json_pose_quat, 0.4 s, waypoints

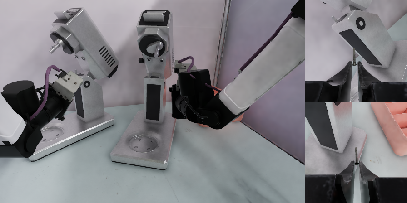R 429 -187 135, 97 -15 -20, -15 -99 5, 7. L 512 160 171, 89 -44 14, -28 -76 -59, 7. Camera -114 55 399, 89 -25 -38, -27 -96 2
{"right": {"position": [0.429, -0.187, 0.135], "rotation": [0.067, 0.775, -0.040, 0.628], "gripper": 0.007}, "left": {"position": [0.512, 0.160, 0.171], "rotation": [0.069, -0.558, 0.343, -0.752], "gripper": 0.007}}

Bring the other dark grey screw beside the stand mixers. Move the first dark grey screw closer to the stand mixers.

{"right": {"position": [0.384, -0.238, 0.065], "rotation": [0.126, 0.866, 0.114, 0.471], "gripper": 0.000}, "left": {"position": [0.453, 0.156, 0.118], "rotation": [-0.083, -0.712, 0.248, -0.652], "gripper": 0.000}}
